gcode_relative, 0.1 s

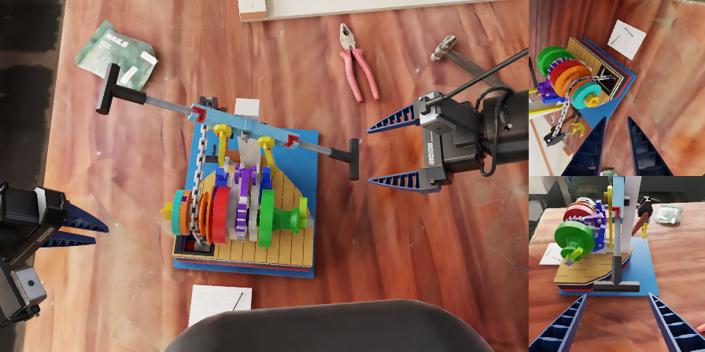R 389 -196 185, 12 80 -59, 99 -12 4, 77. L 296 221 192, 1 -59 -81, -35 75 -56, 27. Camera 134 -7 775, 37 -3 -93, -7 -100 0

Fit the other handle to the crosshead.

M2
